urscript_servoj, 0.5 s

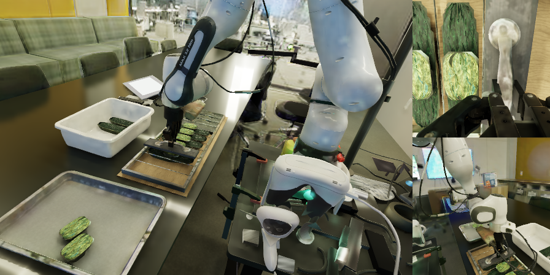R joints 13 28 -10 -134 14 161 -15, 501 11 84, 0 0 -100, -11 99 0, 19. Camera 123 716 586, 28 -82 -50, -92 -38 12
servoj([0.2282, 0.4858, -0.1692, -2.3442, 0.2490, 2.8147, -0.2677])
rq_move(200)

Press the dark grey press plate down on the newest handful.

servoj([0.1968, 0.5668, -0.1337, -2.3157, 0.2716, 2.8660, -0.2880])
rq_move(254)
